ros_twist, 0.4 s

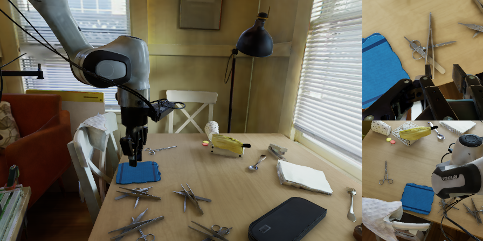R 412 34 131, 0 0 -100, -65 -76 0, 31. Camera 252 -579 432, 43 86 -27, 90 -44 3

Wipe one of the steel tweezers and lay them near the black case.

twist: {linear: {x: 0.046, y: -0.025, z: -0.088}, angular: {x: 0.00, y: 0.00, z: 0.00}}
gripper: {position: 0.031}
